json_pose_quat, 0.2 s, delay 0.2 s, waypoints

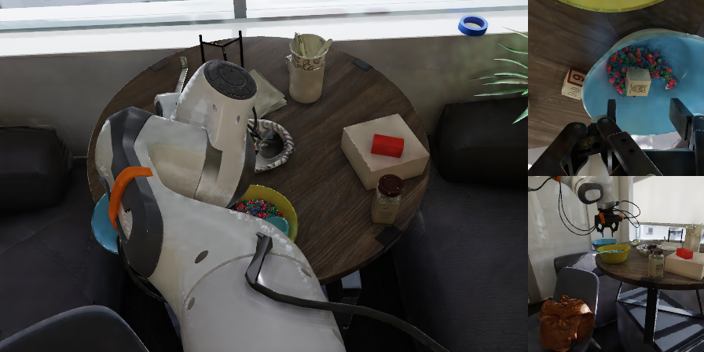R 673 -86 109, 34 30 -89, -65 76 0, 55. Camera 144 -2 779, 55 -31 -78, -50 -87 -1
{"arm": {"position": [0.673, -0.086, 0.109], "rotation": [0.218, -0.335, 0.913, 0.082], "gripper": 0.055}}

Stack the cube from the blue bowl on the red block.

{"arm": {"position": [0.682, -0.067, 0.063], "rotation": [0.237, -0.316, 0.915, 0.081]}}
